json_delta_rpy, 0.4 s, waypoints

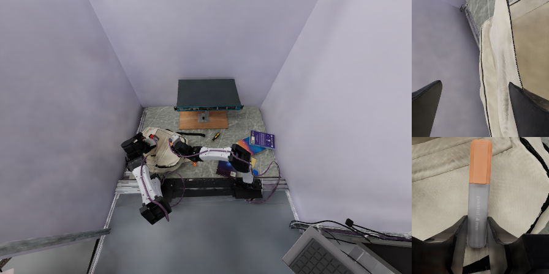R 223 188 129, 56 64 -53, 76 -65 3, 22. L 256 401 215, 93 1 -38, -30 -58 -75, 80. Camera -180 12 975, 51 -3 -86, -2 -100 3

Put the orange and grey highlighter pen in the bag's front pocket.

{"right": {"position": {"x": 11.1, "y": 33.6, "z": 10.0}, "rotation": {"roll": 6.2, "pitch": -2.8, "yaw": 14.3}, "grip": 0.00}, "left": {"position": {"x": 0.1, "y": -0.2, "z": 0.0}, "rotation": {"roll": 0.0, "pitch": 0.0, "yaw": -0.1}}}
